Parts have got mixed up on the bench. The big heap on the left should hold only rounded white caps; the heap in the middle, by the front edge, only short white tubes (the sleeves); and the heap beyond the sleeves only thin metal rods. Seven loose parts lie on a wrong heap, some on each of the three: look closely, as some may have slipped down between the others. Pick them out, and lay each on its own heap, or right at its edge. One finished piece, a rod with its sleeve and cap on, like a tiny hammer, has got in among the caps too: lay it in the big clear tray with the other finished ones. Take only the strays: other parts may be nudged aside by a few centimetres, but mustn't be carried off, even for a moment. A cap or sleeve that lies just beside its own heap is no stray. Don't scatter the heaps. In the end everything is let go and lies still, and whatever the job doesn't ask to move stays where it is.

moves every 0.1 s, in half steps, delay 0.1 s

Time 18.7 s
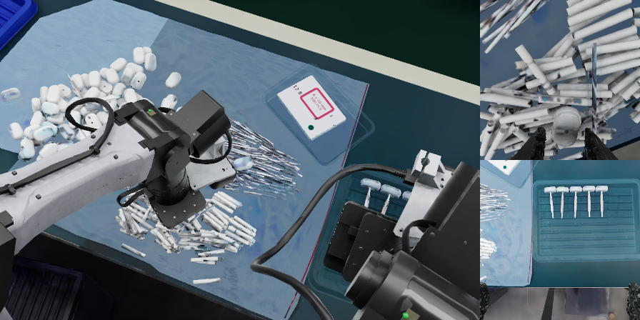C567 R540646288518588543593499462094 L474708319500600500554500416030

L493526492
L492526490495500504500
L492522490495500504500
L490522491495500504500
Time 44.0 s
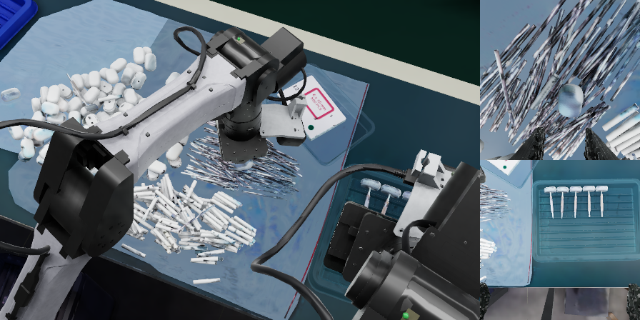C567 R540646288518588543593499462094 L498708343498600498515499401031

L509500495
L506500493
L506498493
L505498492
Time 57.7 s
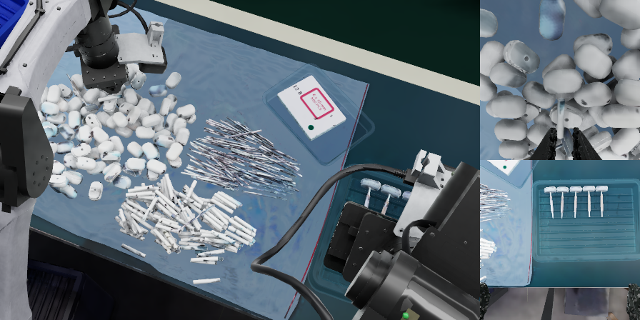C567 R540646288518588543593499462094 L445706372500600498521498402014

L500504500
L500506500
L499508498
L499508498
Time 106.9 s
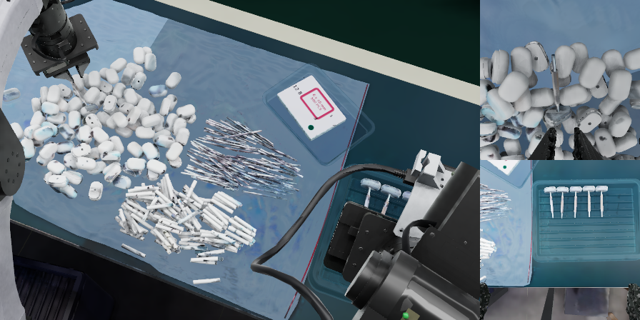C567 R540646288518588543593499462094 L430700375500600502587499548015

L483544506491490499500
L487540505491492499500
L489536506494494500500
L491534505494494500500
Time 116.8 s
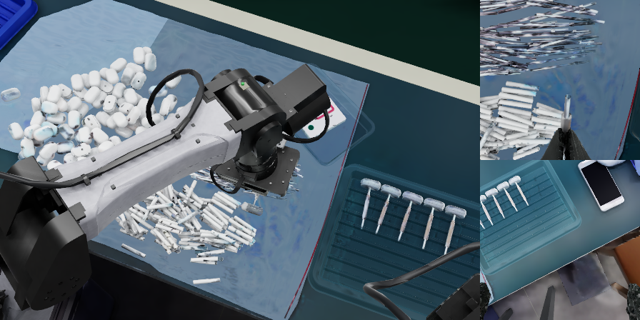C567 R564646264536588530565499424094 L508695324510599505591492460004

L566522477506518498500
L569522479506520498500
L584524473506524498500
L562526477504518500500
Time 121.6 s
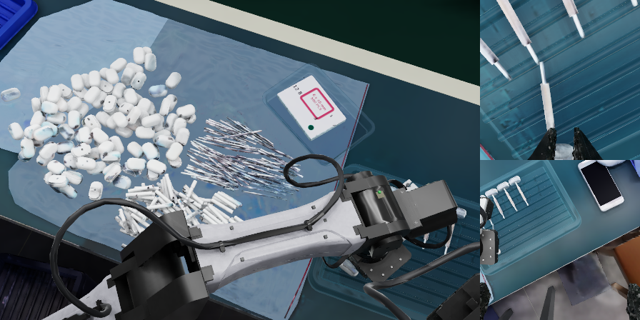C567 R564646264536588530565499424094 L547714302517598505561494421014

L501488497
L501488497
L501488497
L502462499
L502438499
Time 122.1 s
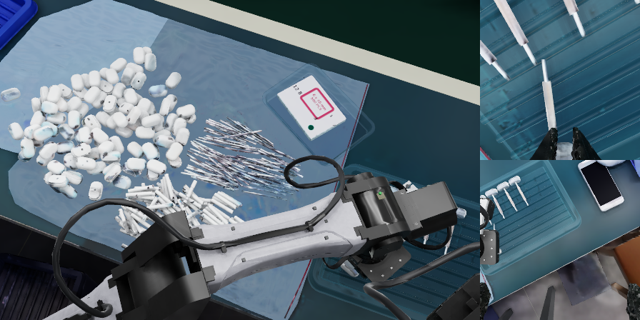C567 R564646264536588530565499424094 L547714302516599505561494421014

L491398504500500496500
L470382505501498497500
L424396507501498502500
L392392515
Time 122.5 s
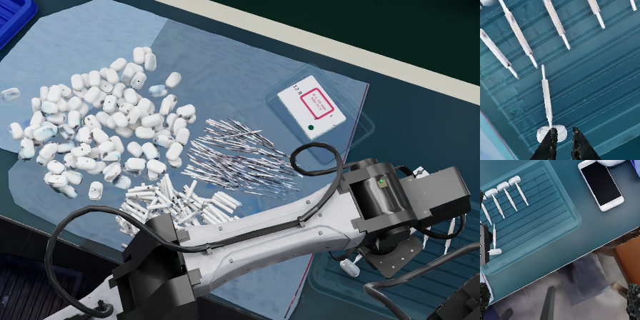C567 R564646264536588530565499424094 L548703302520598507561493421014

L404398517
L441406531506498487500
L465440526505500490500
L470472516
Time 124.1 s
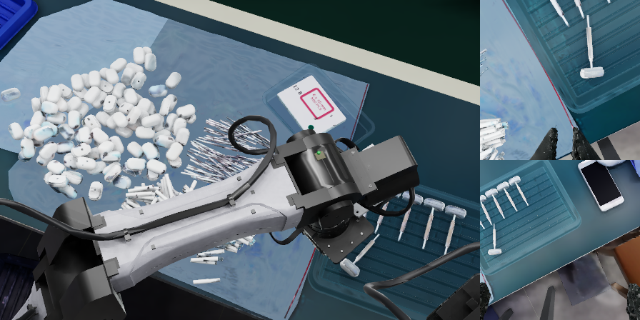C567 R564646264536588530565499424094 L529688304519598508562494422014

L501492504
L504502499
L503506497
L503506497
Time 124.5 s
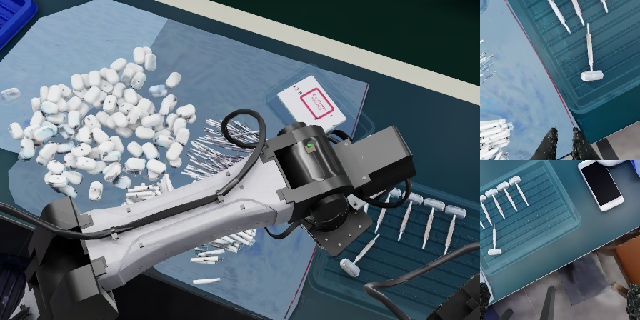C567 R564646264536588530565499424094 L529685305522597509562493422014

L503506497
L501504497
L501504497
L501504497
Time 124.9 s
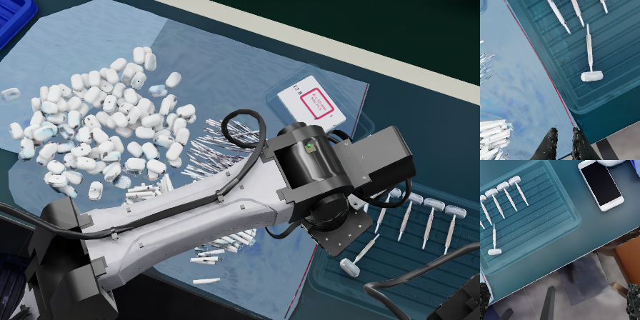C567 R564646264536588530565499424094 L529685305522597509562493422014

L501504497
L502504499
L502504499
L500504500
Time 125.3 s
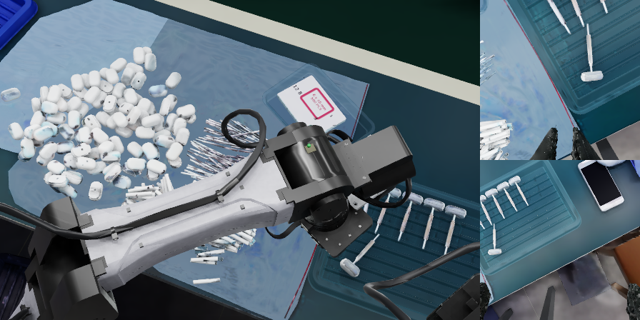C567 R564646264536588530565499424094 L529685305522597509562493422014

L499504498
L501504497
L502504499
L500504500
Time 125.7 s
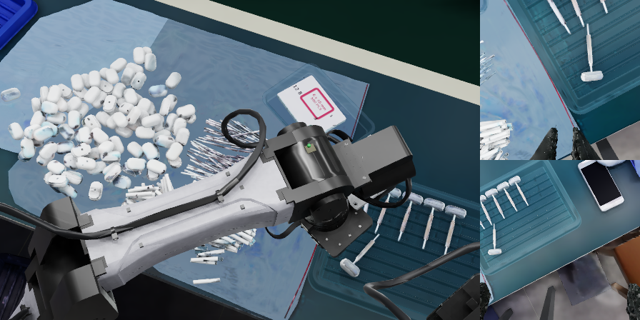C567 R564646264536588530565499424094 L529685305522597509562493422014

done
